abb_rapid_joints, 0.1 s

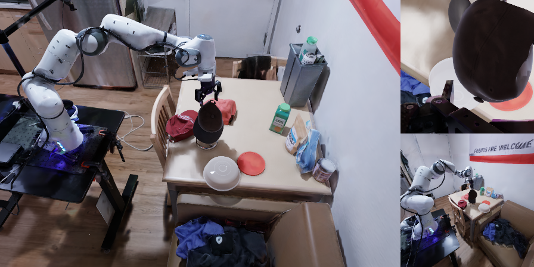R joints 49 47 -39 -76 17 117 56, 707 241 311, 11 -18 -98, 70 71 -5, 88. Camera 825 -733 1253, -10 63 -77, 98 18 1
MoveAbsJ [49.4,46.6,-39.1,-76.0,17.2,117.3,56.4], vmax, fine, tool0;
g_MoveTo 87.7;

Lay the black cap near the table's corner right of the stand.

MoveAbsJ [49.3,48.0,-39.0,-76.5,17.4,120.7,56.7], vmax, fine, tool0;
g_MoveTo 87.8;
